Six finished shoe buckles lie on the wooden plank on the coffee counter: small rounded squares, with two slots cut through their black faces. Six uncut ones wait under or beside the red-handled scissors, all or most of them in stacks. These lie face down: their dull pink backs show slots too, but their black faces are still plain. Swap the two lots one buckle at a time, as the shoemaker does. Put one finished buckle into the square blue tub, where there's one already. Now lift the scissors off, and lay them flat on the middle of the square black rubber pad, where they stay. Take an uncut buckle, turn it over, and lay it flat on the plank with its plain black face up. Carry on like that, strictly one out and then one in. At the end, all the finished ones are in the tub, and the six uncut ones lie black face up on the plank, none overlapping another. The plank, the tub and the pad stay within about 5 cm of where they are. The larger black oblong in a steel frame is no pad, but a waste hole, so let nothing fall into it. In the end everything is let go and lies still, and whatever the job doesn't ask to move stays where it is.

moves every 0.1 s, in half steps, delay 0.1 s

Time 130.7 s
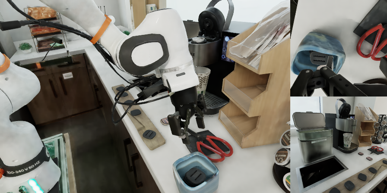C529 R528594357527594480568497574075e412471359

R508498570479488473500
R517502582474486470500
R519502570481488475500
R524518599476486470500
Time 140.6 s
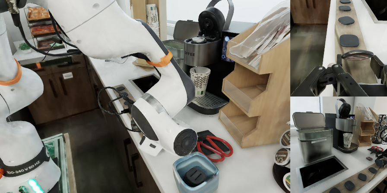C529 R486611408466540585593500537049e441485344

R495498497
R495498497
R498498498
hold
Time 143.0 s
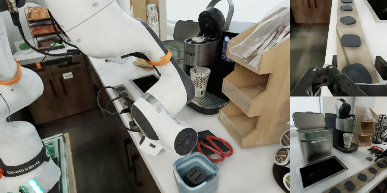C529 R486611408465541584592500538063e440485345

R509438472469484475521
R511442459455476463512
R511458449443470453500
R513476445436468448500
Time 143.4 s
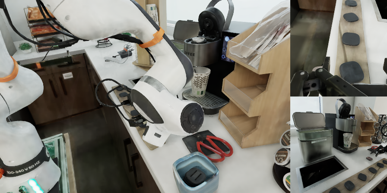C529 R488605403463555575588495547084e432479349

R510490443433468445500
R510498443433466445500
R510504439433466445500
R512506439433466445500
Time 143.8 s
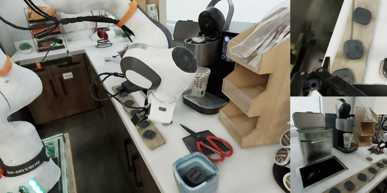C529 R491604394471584545576492564084e418473359

R512512441438468448500
R511516445442470449500
R506528456456476459500
R504540467466482469500
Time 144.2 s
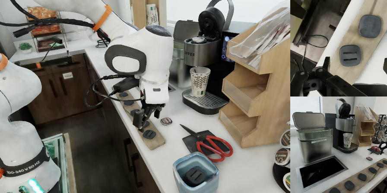C529 R494607386490599512562497578084e407471365

R502546479480490481500
R504548487490494488500
R507540495497498494500
R510532498
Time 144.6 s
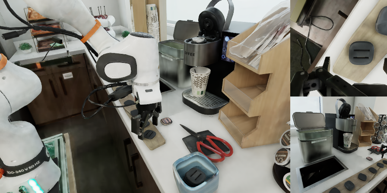C529 R493613382499600500557501582084e406471367

R511520504
R511512506
R511506506
R513502506
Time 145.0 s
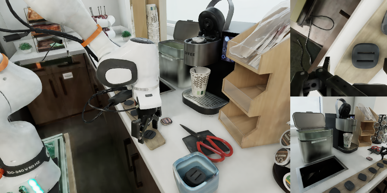C529 R493615382499600500558501582084e409471366

R513502506
R511502504
R507502505
R507502503
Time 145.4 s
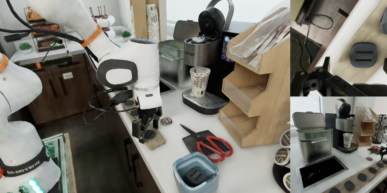C529 R494616382500600500557500582084e409471365

R504500501
hold
hold
hold
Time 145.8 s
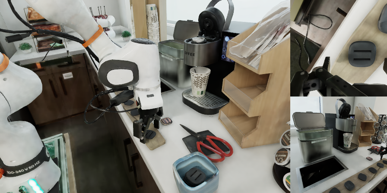C529 R494616382500600500557500582084e410471365

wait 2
R495500507
R493500516
R491500520
R490500522
R491500518500500500460
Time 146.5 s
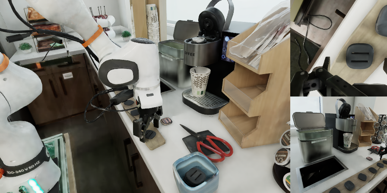C529 R494616384500600500557500582084e410471365

R494498511500500500460
R495498507500500500460
R495498505500500500460
R495498505500500500460
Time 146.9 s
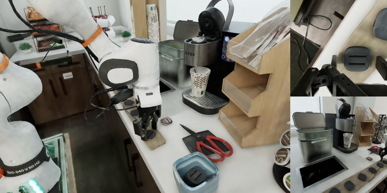C529 R494616385500600500557500582060e410471366

R495498505500500500460
R495498505500500500460
R496498503500500500460
R496498501500502500460
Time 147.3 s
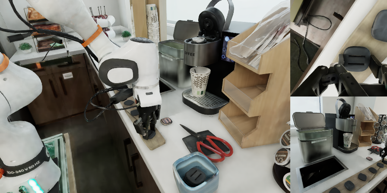C529 R493616386500600500557500582043e410471366

R497498496500502500460
R497498494
R497500496
R497500496
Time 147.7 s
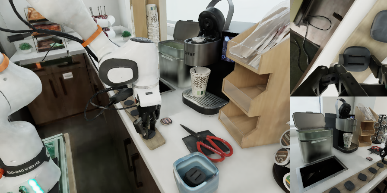C529 R493616386500600500557500582043e410471366

hold
R498478498
R498456498
R505414485500502500490
R515378471500502498490
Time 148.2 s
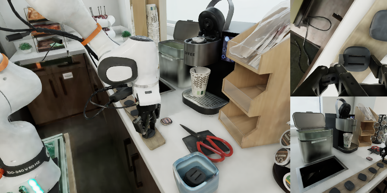C529 R493614386500600501559500581043e407471367

R542370430500510498490
R562378393500518498490
R579420362500526500490
R590460342501528504490
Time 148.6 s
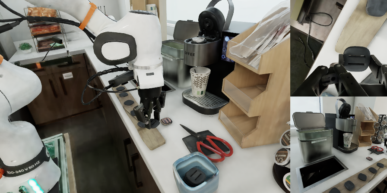C529 R499596376502600500565498576043e396470369

R596492331501524506490
R602510332501520508490
R602520344503512508490
R600526356503506508490
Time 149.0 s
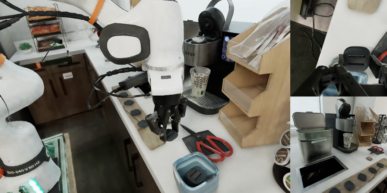C529 R511591351504600499576498565043e403470364

R580532392503500508490
R563536422503498508490
R541532454501496508490
R526526475501494506490
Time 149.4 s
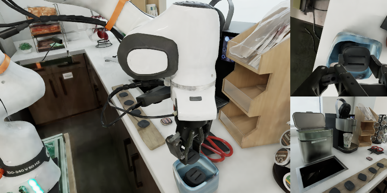C529 R521594336503600500578498562043e415472355

R516516485499494504490
R510510486499494504490
R510506486499496504490
R510506486
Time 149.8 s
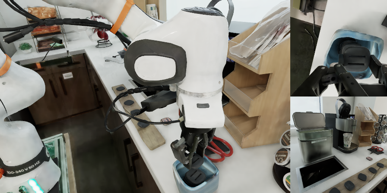C529 R523596335502600501578498562043e418473352

R508508486
R508508486
R506508489
R506506491
R503504495
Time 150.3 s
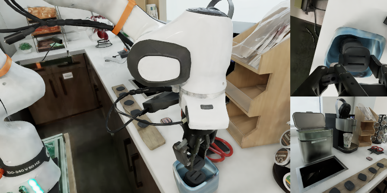C529 R523596333500600500577500563043e420473351

hold
hold
R498498502
R498496502
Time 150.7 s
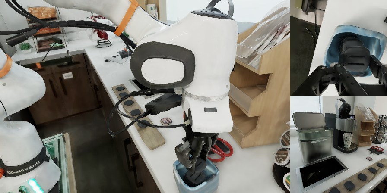C529 R524597333500600501577500563043e421474350

R498498500
R496498499
R496498499
R496498499
R496498499
R496498499
R496498499
R496498501
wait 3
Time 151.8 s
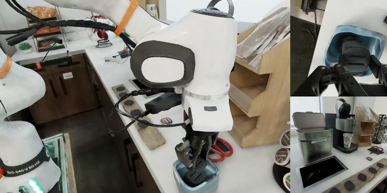C529 R524597333500600500577500564043e421474350

hold
hold
hold
hold
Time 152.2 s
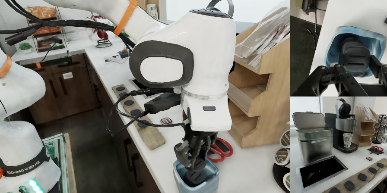C529 R523597333500600500577500564043e420474351

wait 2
R502510500
R502520500
R504536499
R506552499
R510552498
R512548498
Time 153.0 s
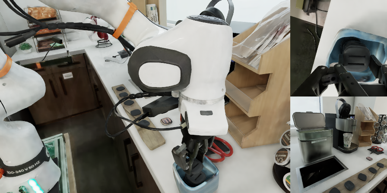C529 R522600333499600500577501564043e421474350

R514534498499502496514
R516522497499502496508
R514514498499502496508
R514510498
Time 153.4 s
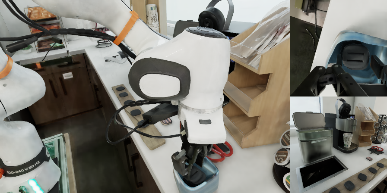C529 R522604334499600501576500565050e423475349

R514510498
R514510498
R510510498
R508510499
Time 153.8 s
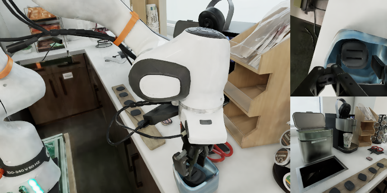C529 R523604333500600500576499565051e423475349

R506506499
R504502501
R504498501
R504486501
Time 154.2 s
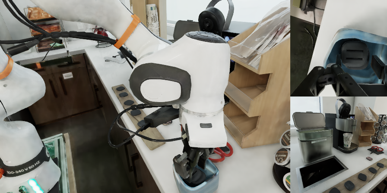C529 R523606333501600500577499564051e424475348

R504476499
R502456500
R496438499
R490434510496502501500
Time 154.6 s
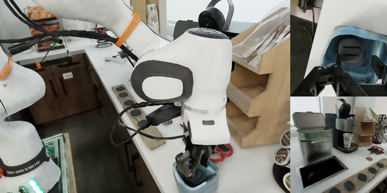C529 R525603333502600500577499564051e424475348

R484434523494504499500
R475450567478514492524
R466468606463522484524
R456482630449526479521
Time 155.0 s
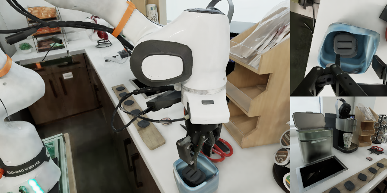C529 R526596336505600493579500561058e419473353

R455490610456522479512
R453492600455524477500
R464490561464520480500
R468496569460524479500
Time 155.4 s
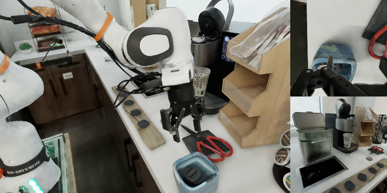C529 R523595356513594470586504551074e414472361

R471496554465520484500
R469498579456524481500
R477498563465520486500
R480516593460524481500
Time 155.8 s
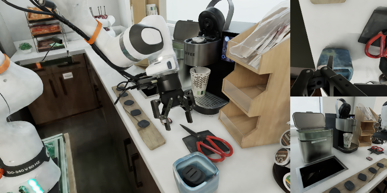C529 R519594367520584450591504542074e415472364

R484532617456528479500
R483552643460526481500
R484570663471522487500e684600540
R487578646485516497500e654600554
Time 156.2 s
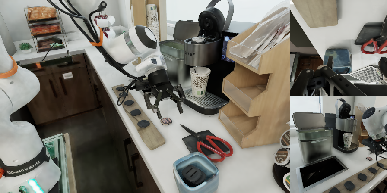C529 R514596385524568431595499532074e428477366

R493576619490512502500
R501568573493510505500
R505562538495508505500
R506556511497506505500
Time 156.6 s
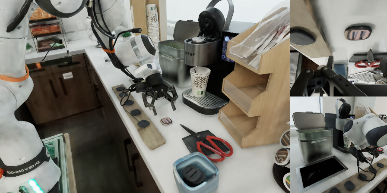C529 R512608405523565427596497528074e445489374

R506550499497506505500
R503534493497504505500e516522520
R501520496497504505500e506512521
R500506500
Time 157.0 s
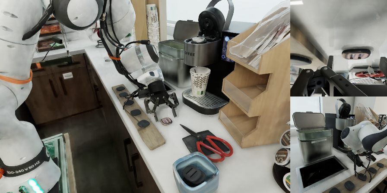C529 R513616405521564426596498526074e451495376

R496498503
R494496503
R494496501
R492496499501502506500
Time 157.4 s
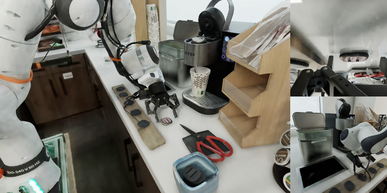C529 R513617405522563426596498527074e451496378

R494496499
R496496499
R498496498
R498496498
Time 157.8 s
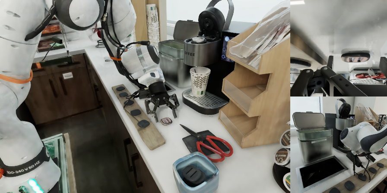C529 R512617406520564426597499525074e451496378

R500496498
R500496498
R500496498
R500496498
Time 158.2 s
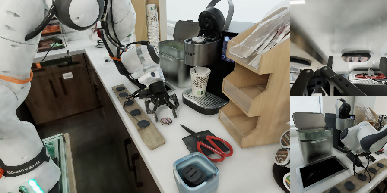C529 R512617406520564426597500526074e451496378

hold
hold
hold
hold
R497500496
R498500498
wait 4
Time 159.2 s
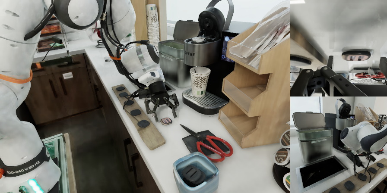C529 R512617405520564426597500526074e451495378

R500500500500500500460
R500502500500500500460
R500502500500500500460
R500502500500500500460
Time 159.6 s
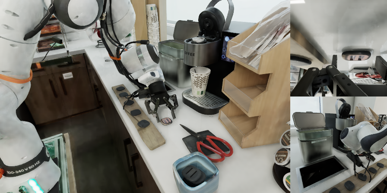C529 R512617405520564426597500526058e451495378

R500502500500500500460
R500502500500500500460
R500502500500500500460
R500502500500500500460
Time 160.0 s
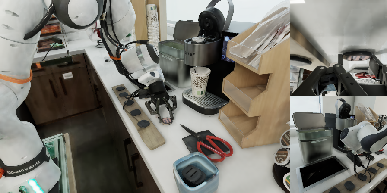C529 R512617405520564426597500526046e450495378

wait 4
R500482500
R500464500
R498432498506502499490
R495402497512502500490
R488404488535504500490
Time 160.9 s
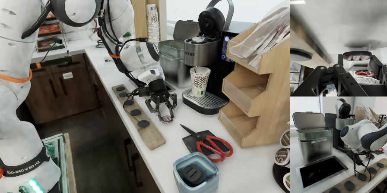C529 R512613406519565426597500525046e448492377

R482418477555506500490e357390440
R477444459571510500490e331390439
R470462446577510499490
R465476441581512496490
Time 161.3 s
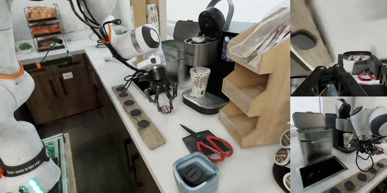C529 R511604407514585449598495519046e433480370

R463484442580512494490
R462488444580512494490
R463492452568510494490
R469494461554508493490
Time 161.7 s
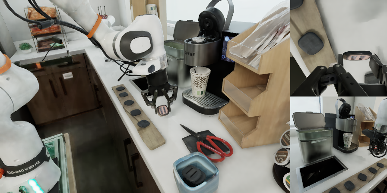C529 R508602401511599492599490507045e412472366

R470498471552506495490
R473500486540504497490
R472502491553504499490
R470504491565506501490
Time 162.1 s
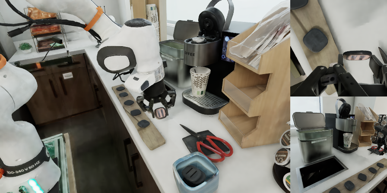C529 R505601395515597519599486497045e403470365

R467504488579506500490
R465504484588506503490
R469498487591506500490
R476496490591506500490
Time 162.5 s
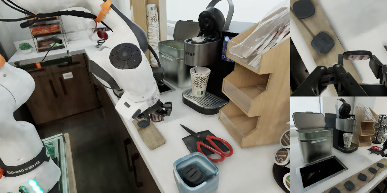C529 R500602390517583553598489486045e403470360

R482498491589506500490
R488506492575506501490
R493514495563504501490
R501530504543500502490
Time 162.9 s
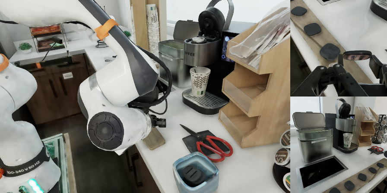C529 R496601387522554581597495476045e411471354

R508540511529498503490
R511548514519496503490
R511550516513494502490
R511540514511494502490
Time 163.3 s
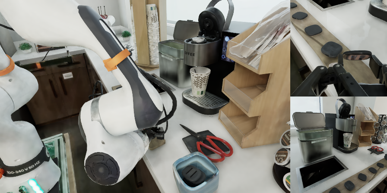C529 R495607386524545586597498474045e422474351

R511530514511496502490
R511516516511496502490
R509506517511496502490
R509498517510496500490
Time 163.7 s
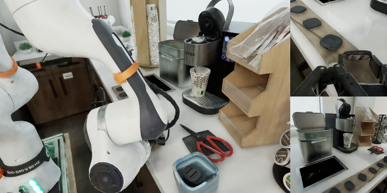C529 R495612386523545586597498475045e428477350

R509496517510496500490
R507496515510496500490
R505496515511496502490
R504500511507498503490
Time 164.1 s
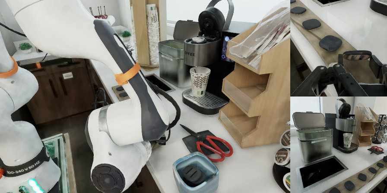C529 R496611386523543587597498475045e429477350

R503502508
R503502504
hold
hold
